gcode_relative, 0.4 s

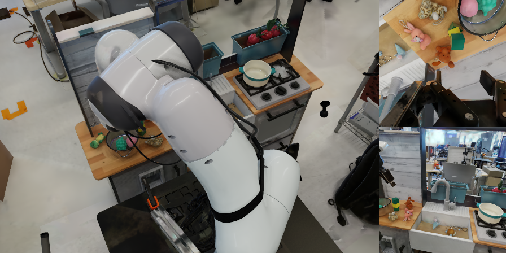R 642 55 197, 34 -19 -92, 47 88 0, 60. Camera -193 242 1140, 55 -26 -79, -43 -90 0

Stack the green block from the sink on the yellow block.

G91 G1 X0.1 Y0.4 Z0.0 A0.0 B0.0 C0.0 S59.7
